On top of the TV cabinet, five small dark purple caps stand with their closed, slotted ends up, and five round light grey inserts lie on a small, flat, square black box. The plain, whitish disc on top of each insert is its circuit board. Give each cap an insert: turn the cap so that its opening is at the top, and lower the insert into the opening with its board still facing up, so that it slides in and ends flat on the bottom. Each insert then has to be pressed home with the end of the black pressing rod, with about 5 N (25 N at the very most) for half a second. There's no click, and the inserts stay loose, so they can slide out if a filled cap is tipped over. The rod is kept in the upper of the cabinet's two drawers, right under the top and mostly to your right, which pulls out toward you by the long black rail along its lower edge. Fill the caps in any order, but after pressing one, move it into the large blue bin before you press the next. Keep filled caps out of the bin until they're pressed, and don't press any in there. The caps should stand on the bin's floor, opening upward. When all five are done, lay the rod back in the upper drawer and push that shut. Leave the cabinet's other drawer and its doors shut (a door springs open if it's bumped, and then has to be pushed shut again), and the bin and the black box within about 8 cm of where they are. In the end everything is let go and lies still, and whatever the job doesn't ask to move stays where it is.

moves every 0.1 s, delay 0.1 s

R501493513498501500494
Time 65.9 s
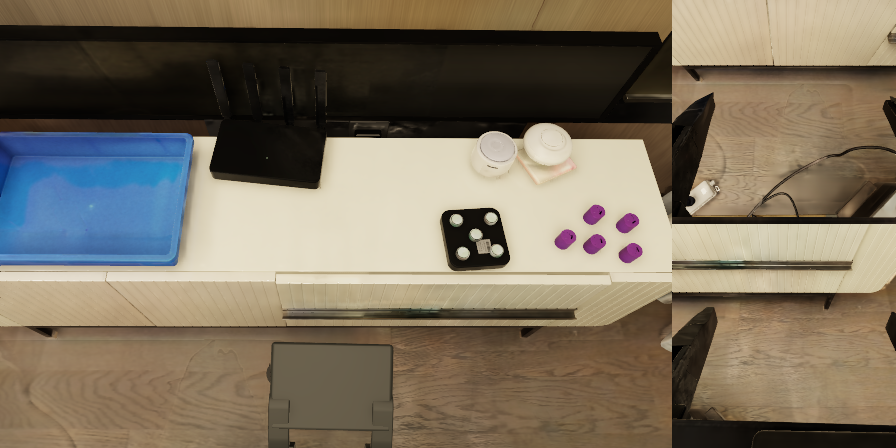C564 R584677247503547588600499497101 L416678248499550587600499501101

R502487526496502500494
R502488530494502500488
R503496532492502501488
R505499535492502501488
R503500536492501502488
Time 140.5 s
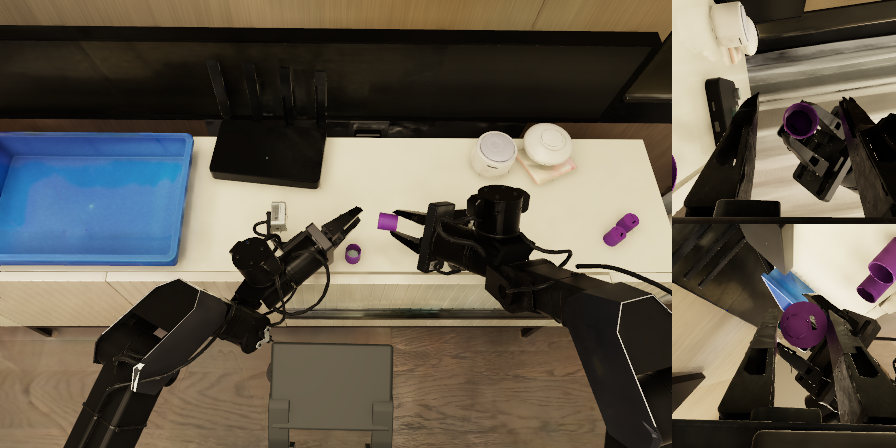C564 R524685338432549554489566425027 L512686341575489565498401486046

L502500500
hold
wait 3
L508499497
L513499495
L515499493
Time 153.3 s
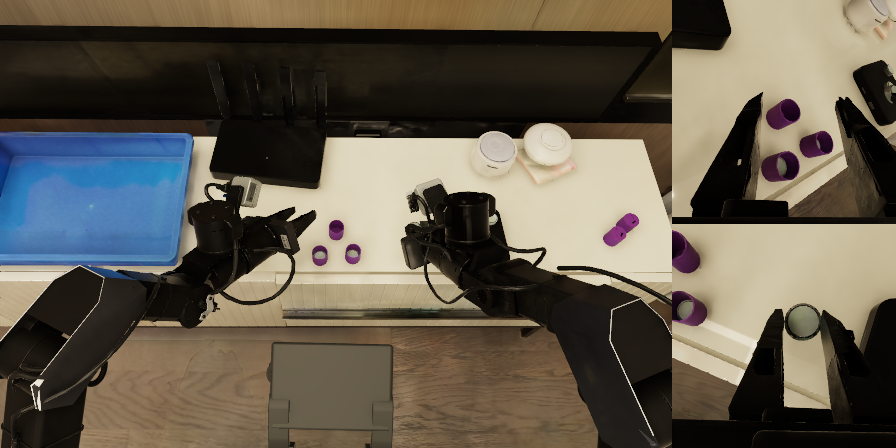C564 R534695340474569567592498538020 L489688344562534570573442463041

R470503501499497501500 L490497500499499493500
R467503502 L489495499498499490500
R458501503499497501500 L485494500498498488500
R469503500499497500500 L489496500499498493500
R470505501499497500500 L489496500499498492500
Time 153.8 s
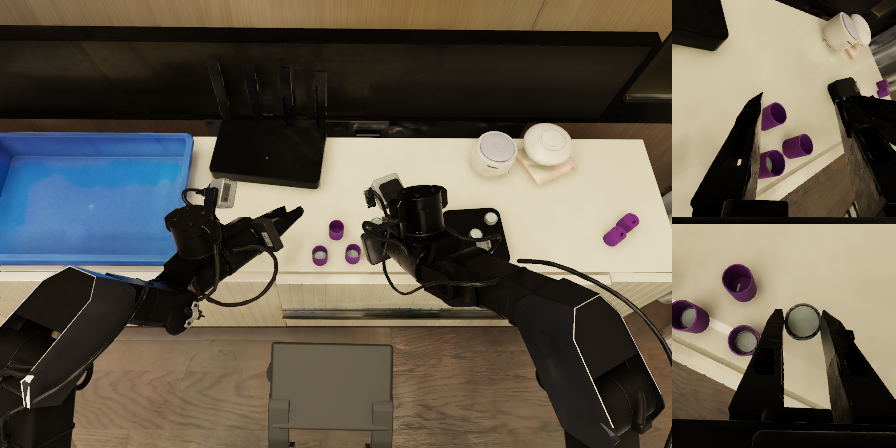C564 R519694342470569566591499542020 L484685343566526570563430467041

R469505502 L489494499498499489500
R466505502500497501500 L486495500498499489500
R475506499 L489497501499499494500
R487514499 L489496500498499493500
R494517500 L489494499497500490500
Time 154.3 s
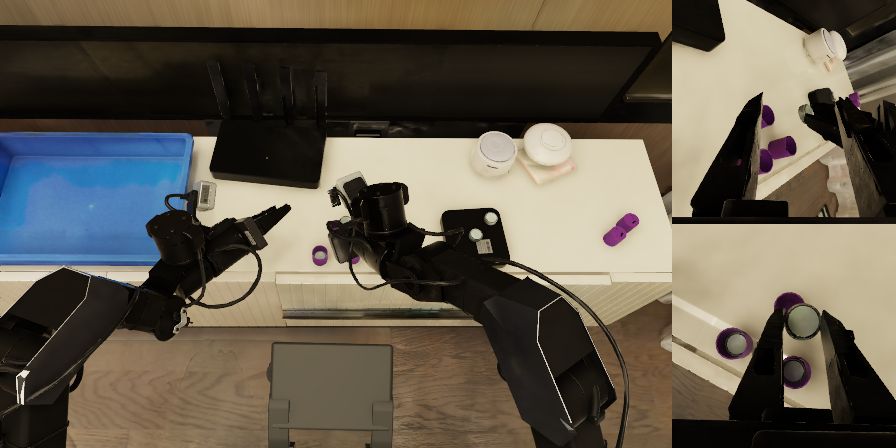C564 R507696343468569564589500545020 L481683343569518570551419471041

R495517501 L487494500498499490500
R497514500 L489496500499499493500
R499509500 L491498500499500494500
R500504501 L492498500498500493500
R501502501 L491497500498500493500
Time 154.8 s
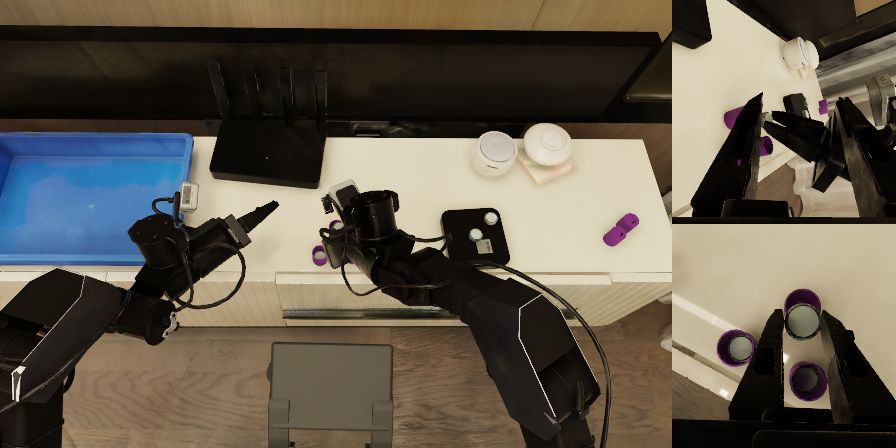C564 R505701343468570564589500545020 L477679342571510569537411474041

R501502501 L491499499498500493500
R501502501 L491499499499500493500
R501502501 L493500500499500496500
L496502500
L498501501
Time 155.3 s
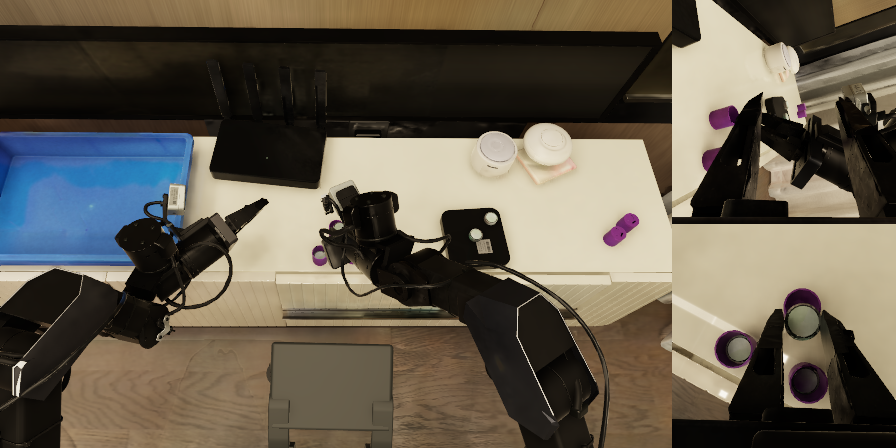C564 R505702343468570564589500545020 L474678342572504569527407477041

L498502500
L498502500
L498501500
L499501501
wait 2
R499502503
R497504505
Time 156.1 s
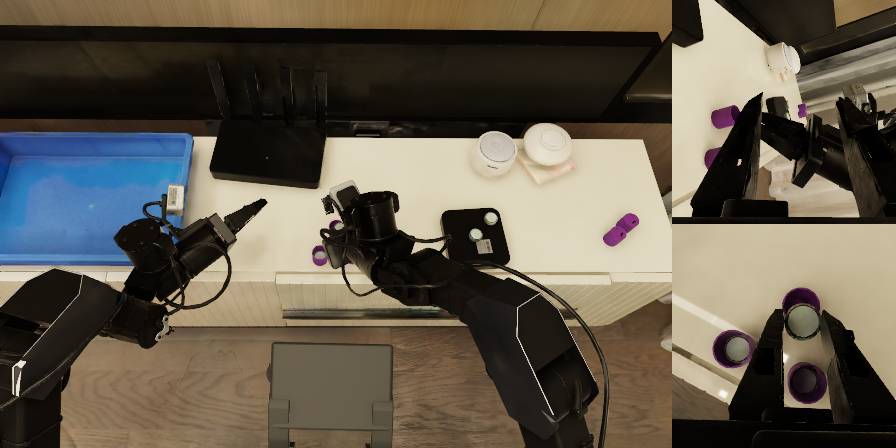C564 R505702343468570564589500545020 L474678342572504569528407477041

R497506507
R497508506
R498507504
R499508501
R499508499
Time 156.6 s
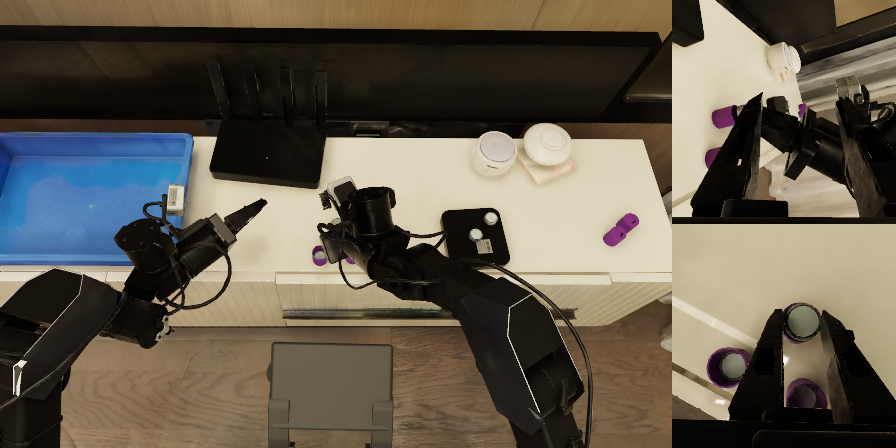C564 R504704346468569565589500545020 L474678342572505569528407477041

R500509499
R500508500
R500507499
R500504499
R500502499
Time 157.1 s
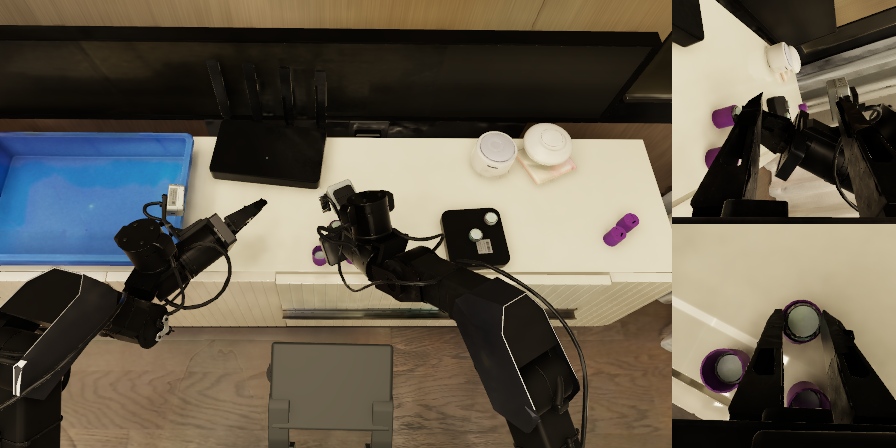C564 R504707346468569564589500545020 L474679342572505569528407477041

hold
hold
R500501499499500500515
R500501499499500500515
R500501500500500499510
hold
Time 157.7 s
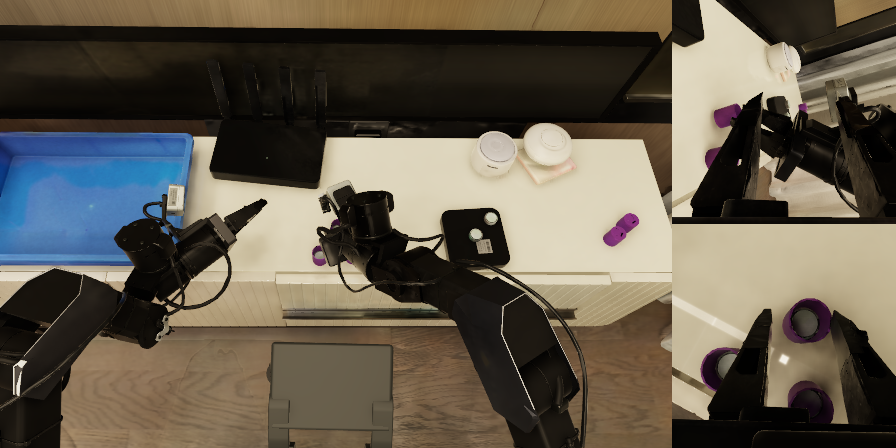C564 R504707346468569564589500545033 L474679342572505569528407477041

hold
hold
R502480499
R505459499
R518460501500503501509
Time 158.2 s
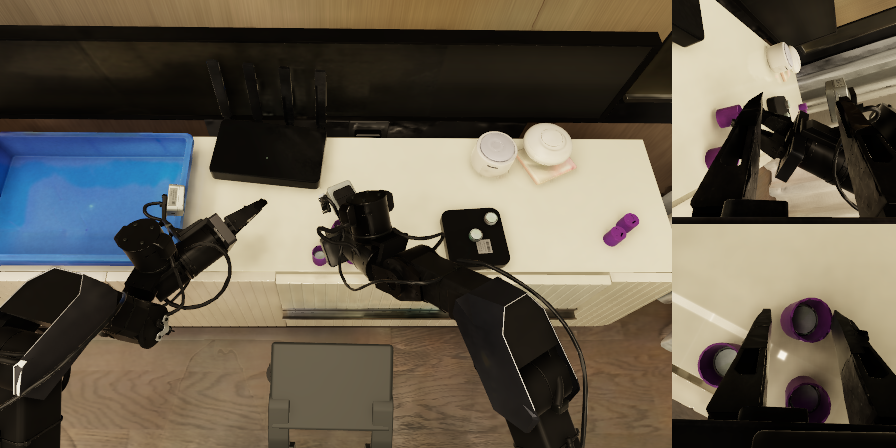C564 R505706345469572562589499545034 L474679342572505569528407477041

R530464506502506502509
R534477505501506501505
R537486504500506501500
R538490503500506501500
R542492503500507500500
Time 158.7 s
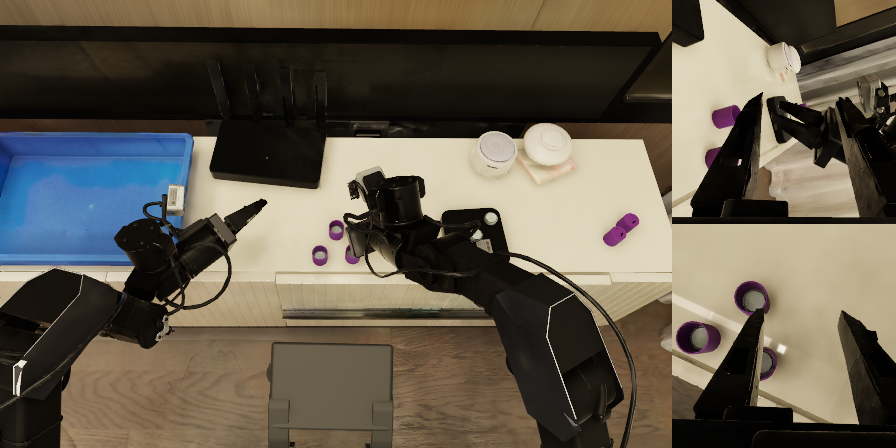C564 R517698345473573563592500539042 L474679342572505569528407477041

R529489504502505501500
R529489504502505501500
R533492502501506501500
R542493502500507500500
R529492503501505500500
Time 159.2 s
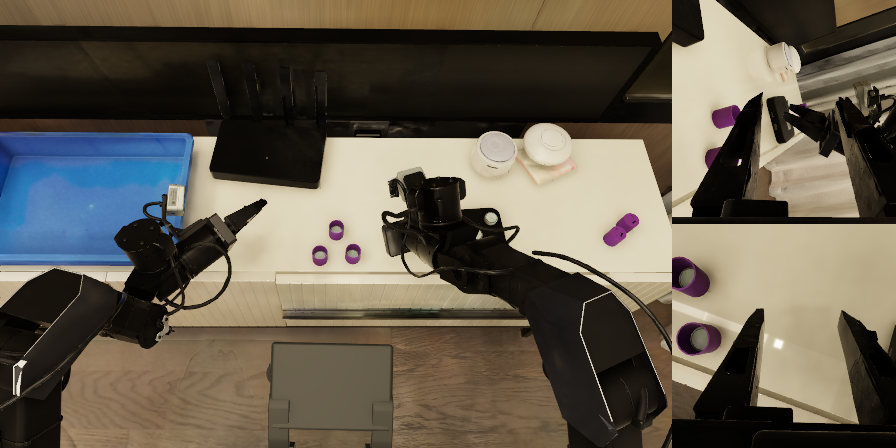C564 R532698344478574564595500532042 L474679342572505569528407477041

R529490504502505500500
R533492503501506501500
R542493502500507500500
R530492503501505500500
R528491503502505500500
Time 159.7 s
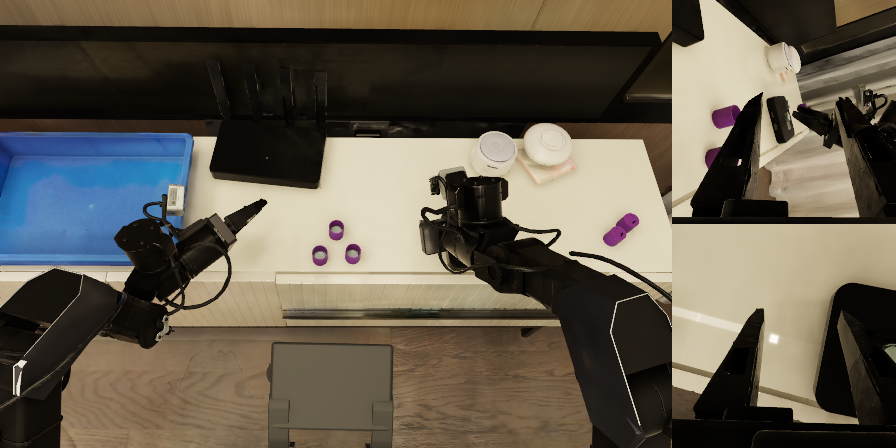C564 R547697345484575564597500524042 L474679342572505569528407477041

R532493502501505501500
R541494502501507500500
R530493503501506500500
R529493502501505500500
R533493502501505500500
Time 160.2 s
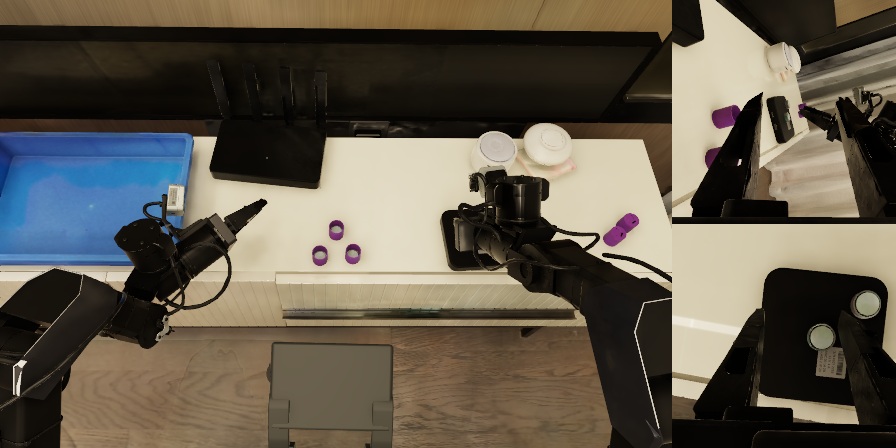C564 R561697345489576565599500516042 L474679342572505569528407477041

R542494501501507500500
R529494501501505500500
R529494501501505499500
R532494502501506500500
R541495502501507500500
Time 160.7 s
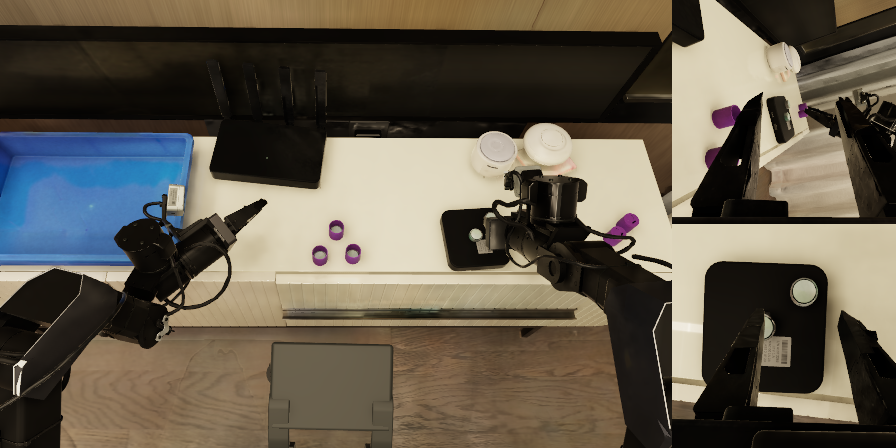C564 R575696345494576565600501509042 L474679342572505569528407477041

R529495501501505499500
R529495501501505499500
R533495501501505500500
R542495501501507500500
R530495501501505499500
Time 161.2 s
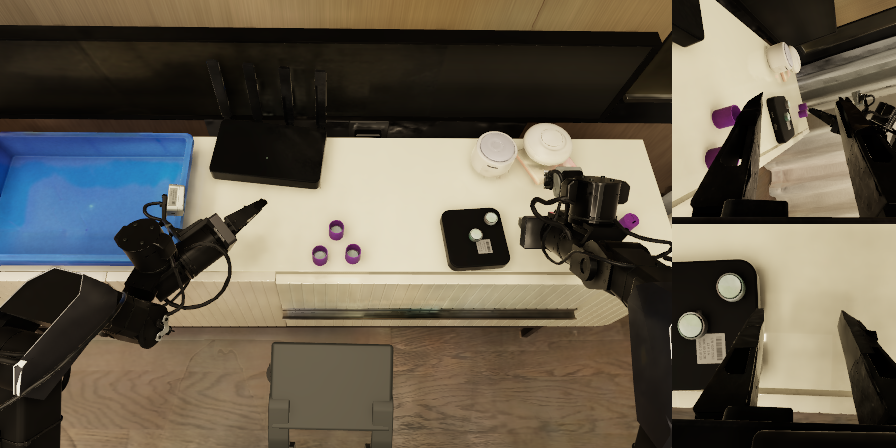C564 R590696344499576564600501500042 L474679342572505569528407477041

R529496501501505499500
R532498501501505500500
R541498501500507499500
R529498501500505499500
R528498501501505500500
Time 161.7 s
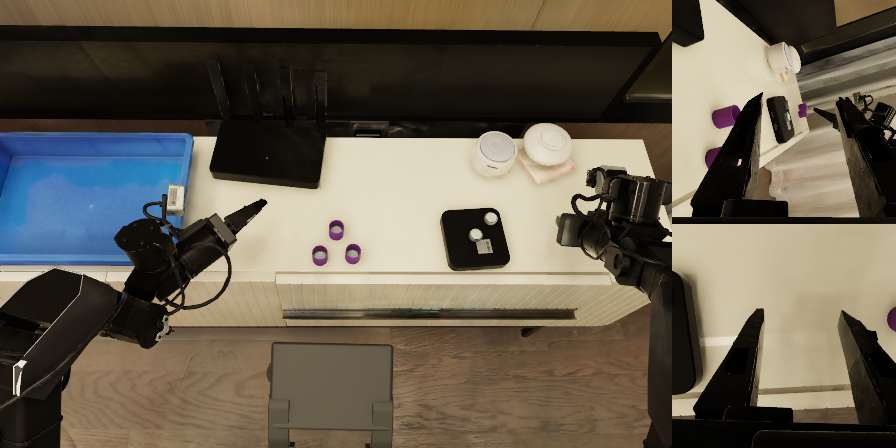C564 R605695344506576564600499492042 L474679342572505569528407477041

R532498501501505500500
R542498500501507499500
R529498500501505499500
R526501500500505499500
R525501501500504500500
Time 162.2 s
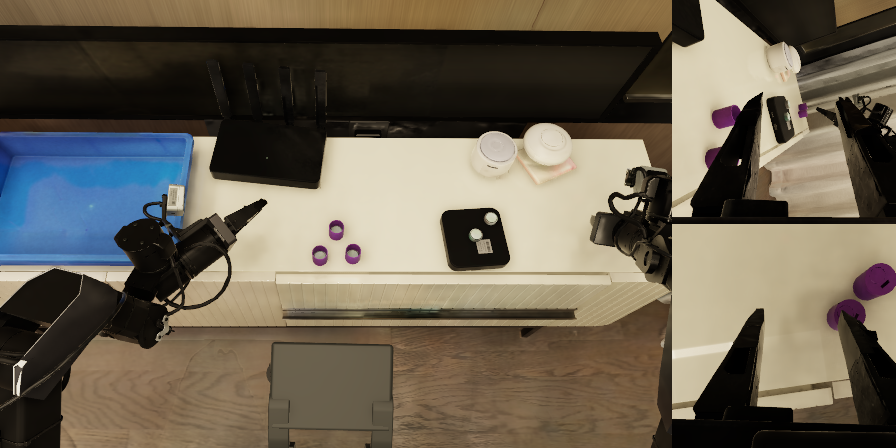C564 R619695344511576564599499484042 L474679342572505569528407477041

R528501501501504500500
R525501500501504500500
R515501500
R508504501
R503507502
